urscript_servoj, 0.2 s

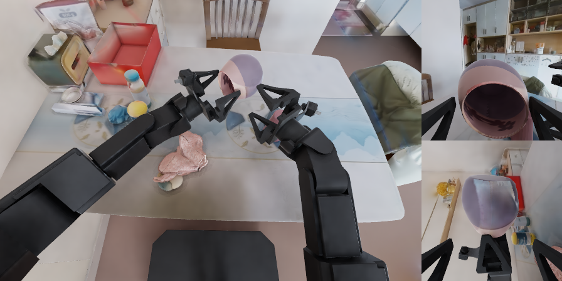R joints 3 1 2 -112 -91 -19 35, 531 -91 220, 80 61 -1, 0 -1 -100, 99. L joints 27 -22 -47 84 36 -17 13, 590 -13 227, 55 -81 22, -83 -56 3, 91. Torso joints 53. Base. Camera 218 24 573, 50 0 -86, 1 -100 1
servoj([0.0493, 0.0253, 0.0412, -1.9609, -1.5828, -0.3394, 0.6052]) # right
rq_move(2) # right
servoj([0.4686, -0.3865, -0.8177, 1.4682, 0.6208, -0.2950, 0.2306]) # left
rq_move(23) # left
set_torso([0.053])
set_base([0.000, 0.000, 0.0000])

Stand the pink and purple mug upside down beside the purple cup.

servoj([0.0495, 0.0257, 0.0621, -1.9625, -1.5907, -0.3408, 0.5786]) # right
rq_move(1) # right
servoj([0.4783, -0.3746, -0.8275, 1.4336, 0.6053, -0.3157, 0.2730]) # left
rq_move(49) # left
set_base([0.000, 0.000, 0.0003])
